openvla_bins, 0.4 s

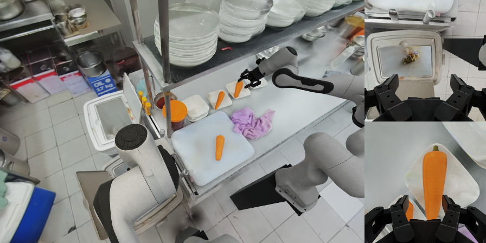R 409 -255 1134, -49 34 81, 80 55 25, 56. L -112 200 635, -1 52 85, 54 72 -43, 85. Camera 946, 2 -51 -86

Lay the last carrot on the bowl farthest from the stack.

94 180 80 126 141 109 170 128 128 128 128 128 128 255
